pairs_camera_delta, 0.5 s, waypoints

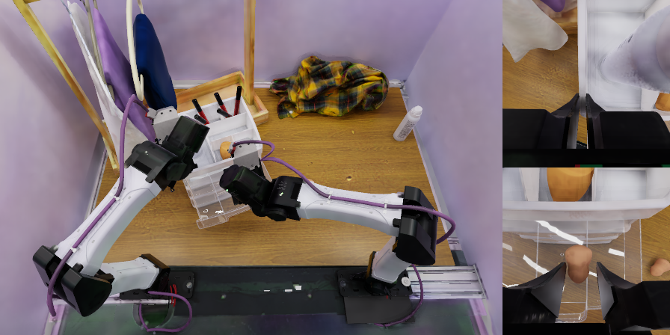R -23 42 868, -31 -36 88, 92 -35 18, 43. L -191 -12 831, -27 -23 94, 93 -33 19, 8. Camera 958, 0 -50 -87

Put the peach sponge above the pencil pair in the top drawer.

R: position x=+47 y=-46 z=-52 rotation rx=-4.9 ry=+1.7 rz=+8.3 grip=+1 | L: position x=+1 y=+2 z=+2 rotation rx=-0.9 ry=+0.3 rz=+0.0 grip=-8
